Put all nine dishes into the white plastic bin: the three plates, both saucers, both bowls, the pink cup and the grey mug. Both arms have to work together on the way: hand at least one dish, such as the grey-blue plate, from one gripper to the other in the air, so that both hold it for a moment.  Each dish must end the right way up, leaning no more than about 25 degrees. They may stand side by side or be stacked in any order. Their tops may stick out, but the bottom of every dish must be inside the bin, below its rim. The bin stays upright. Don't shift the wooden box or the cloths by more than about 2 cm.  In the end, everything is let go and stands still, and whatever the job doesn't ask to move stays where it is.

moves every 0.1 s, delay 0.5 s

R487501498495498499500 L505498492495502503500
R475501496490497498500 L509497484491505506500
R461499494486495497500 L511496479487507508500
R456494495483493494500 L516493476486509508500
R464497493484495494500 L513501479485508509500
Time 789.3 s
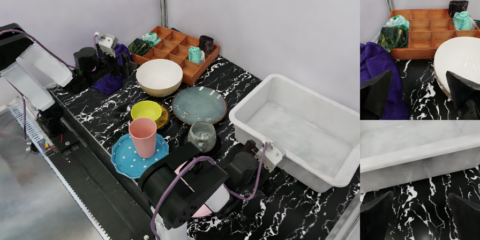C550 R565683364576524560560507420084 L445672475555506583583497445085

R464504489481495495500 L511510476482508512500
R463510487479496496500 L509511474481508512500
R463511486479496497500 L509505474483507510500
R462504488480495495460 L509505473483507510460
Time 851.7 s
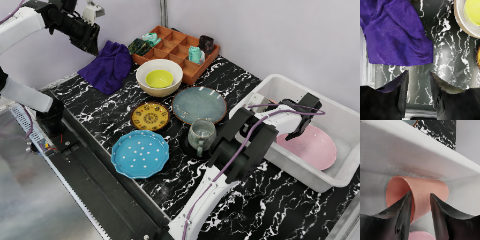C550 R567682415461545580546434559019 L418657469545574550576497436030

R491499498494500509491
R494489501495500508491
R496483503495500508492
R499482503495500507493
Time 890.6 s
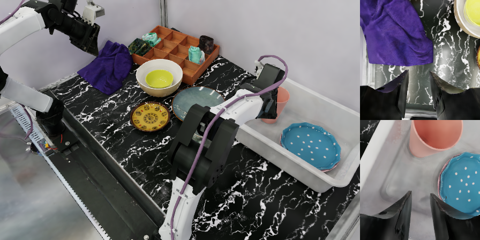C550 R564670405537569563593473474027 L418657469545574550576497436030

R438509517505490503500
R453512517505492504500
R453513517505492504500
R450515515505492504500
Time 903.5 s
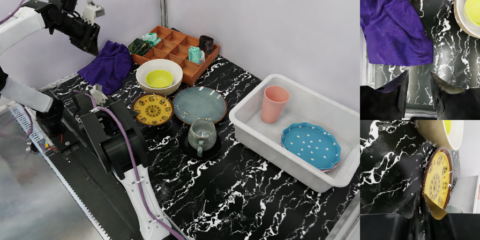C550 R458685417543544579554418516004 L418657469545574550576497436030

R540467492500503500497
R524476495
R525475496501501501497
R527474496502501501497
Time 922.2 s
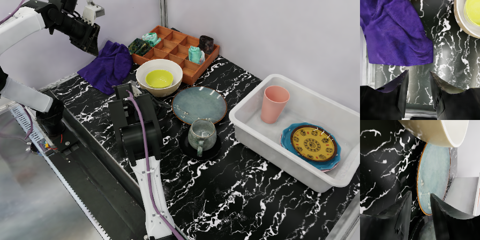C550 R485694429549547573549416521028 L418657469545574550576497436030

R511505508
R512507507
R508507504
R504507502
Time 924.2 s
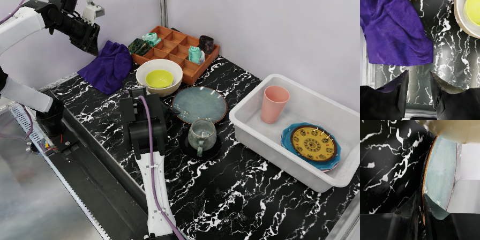C550 R494700433551548572548415522006 L418657469545574550576497436030

R524423511506515491495
R528414509506515490495
R532413502503514489495
R528426498501513489495
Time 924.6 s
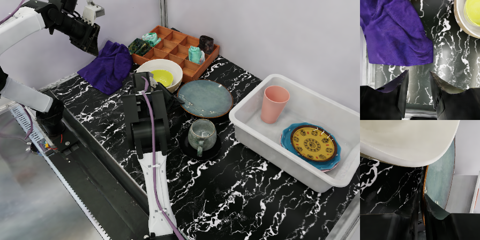C550 R499691437557549566551416519006 L418657469545574550576497436030

R535422495504513492495
R542424488504513494495
R536436488503512494495
R540433485506512496495
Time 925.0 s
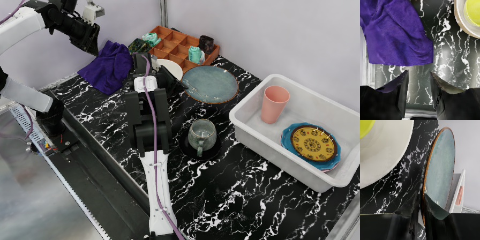C550 R503677443562548563550415516006 L418657469545574550576497436030

R540433480508512498495
R543433474508512499495
R533437479509510499495
R537431476511510499495
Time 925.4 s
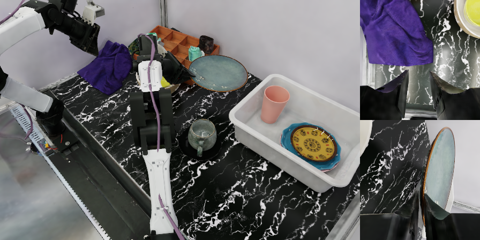C550 R510664445566549558550415515006 L418657469545574550576497436030

R524434481512507498495
R527434479513507499495
R533432475514508499495
R528431478514508498495
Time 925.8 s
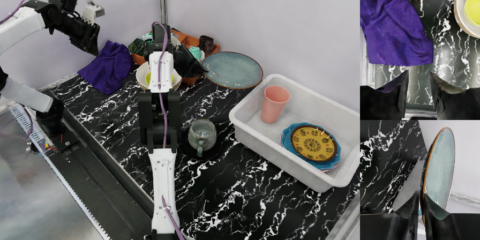C550 R521657441569551551553416512006 L418657469545574550576497436030

R522430480515507496495
R524430478514508496495
R515433484514506496495
R524435478514507497495
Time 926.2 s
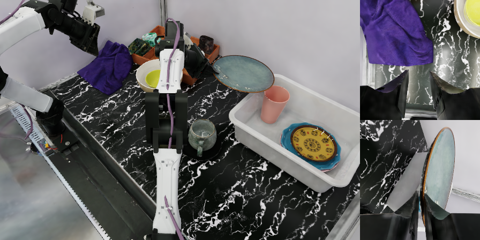C550 R529657438569555546557419512006 L418657469545574550576497436030

R523435480514507496495
R531436475514508497495
R525437477513507496495
R528440474512507497495
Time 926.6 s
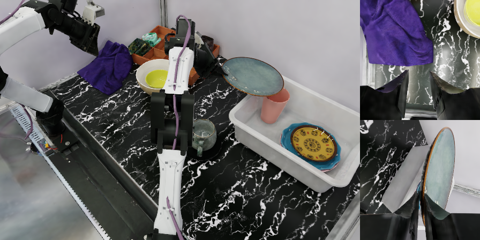C550 R535655434570557544560420509006 L418657469545574550576497436030

R533442470512508498495
R538444467512508499495
R543445464513509500496
R544447462513509500495
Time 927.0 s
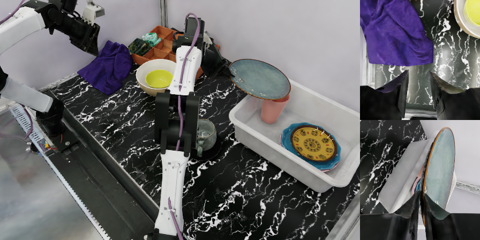C550 R541654431569559542563422506006 L418657469545574550576497436030

R542448463514509500495
R538450466514508500495
R536453469514507501495
R536457470514506501495
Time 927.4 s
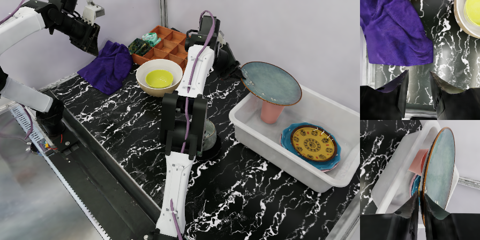C550 R550652426568562539567426502006 L418657469545574550576497436030

R535459471514505501495
R534466473513505501495
R533471478512504501495
R531475482512503501495
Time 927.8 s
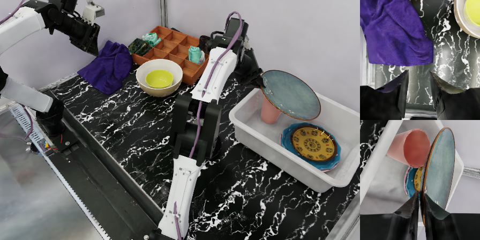C550 R564652416566567535573431494006 L418657469545574550576497436030

R523472489511502499495
R524473494512502498495
R524473498513502497495
R525474501513501496495
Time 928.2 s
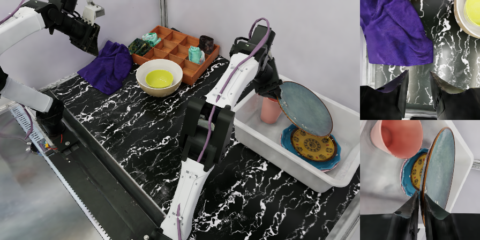C550 R575656407561572533579440488006 L418657469545574550576497436030

R525474502513502495495
R524476504512502494495
R521475507511501493495
R518475509511501493495
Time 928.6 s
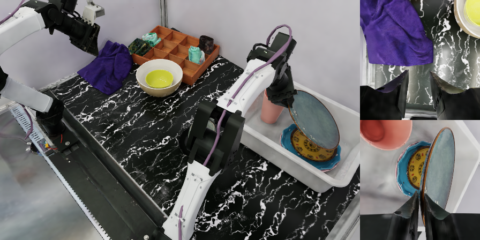C550 R582658402556576534583447483006 L418657469545574550576497436030

R517474509510500493495
R517474508510501492495
R518473507510501492495
R519472507510501491495
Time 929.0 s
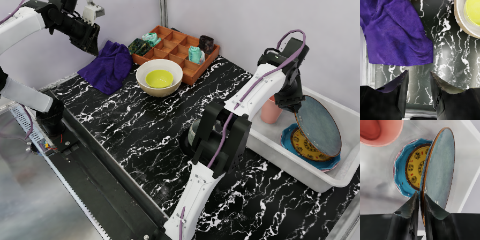C550 R586660399552578535585452480006 L418657469545574550576497436030

R517470508510501491495
R516470509509501490495
R514469509508501490495
R513469510508501490495
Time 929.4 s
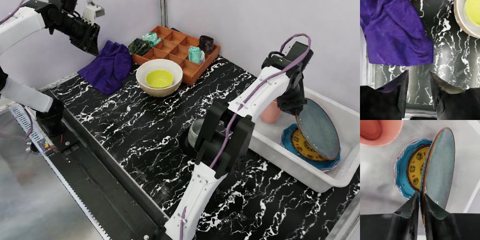C550 R588663399550579536587455480006 L418657469545574550576497436030

R513468509508501490495
R513466509509501490495
R513465509509501489495
R513464509509501489495
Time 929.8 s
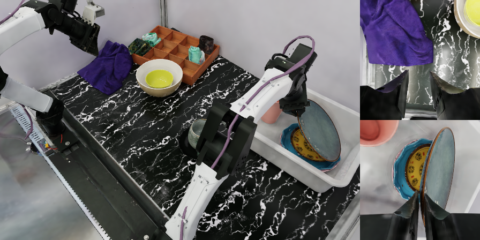C550 R589664398549579537587456479006 L418657469545574550576497436030

R513464509509501489495
R513464509509501489495
R513464509509501489495
R513464509509501489495
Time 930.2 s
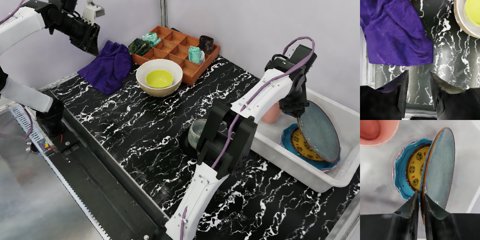C550 R589665398549579537587456479006 L418657469545574550576497436030

R513464508509501489495
R512464508509501489495
R512465508508501490495
R510467506507501491495
R510467505507501491495
R510467505507501491495
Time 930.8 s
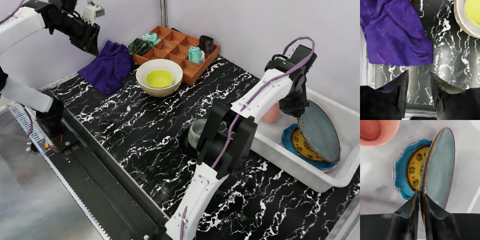C550 R589665399549579537587456479006 L418657469545574550576497436030

R510467505507501491495
R510467505507501491495
R510467505507501491495
R509468505507501491495
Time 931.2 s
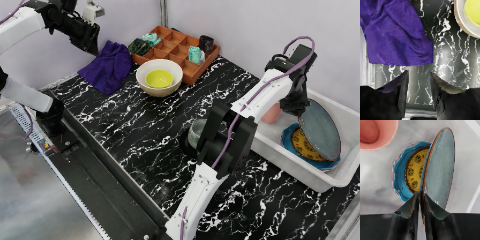C550 R590664399550578538587455478006 L418657469545574550576497436030

R508469504506501492495
R507471502505501493495
R505473500504501494496
R504474500504501494495
R504474499503501494495
R504474499503501494495
R504474499503501494496
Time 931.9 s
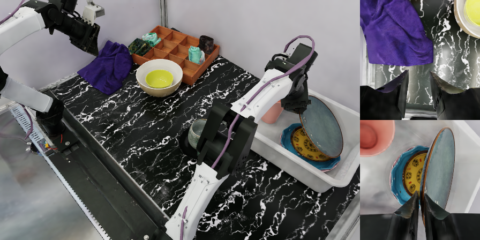C550 R591663401551576540586454477006 L418657469545574550576497436030

R504475499503501495495
R503475500503501495495
R503475500503501495495
R503477499503501495495
R502479498503501495495
R502480498502501496495
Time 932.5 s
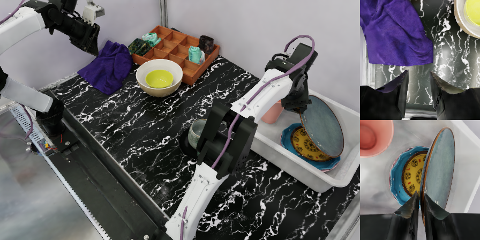C550 R591663401552575540585454477006 L418657469545574550576497436030

R502480498502501496495
R502480498502501496495
R502480498502501496495
R506481492502500495495
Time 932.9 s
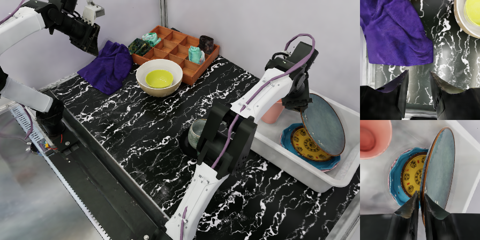C550 R592661401553574541585453476006 L418657469545574550576497436030

R511482487502500494495
R504497490501500495495
R495516495500501497495
R489527502
R483539508498499502495
R480542511
R481533513500499501495
R480532512501499501495
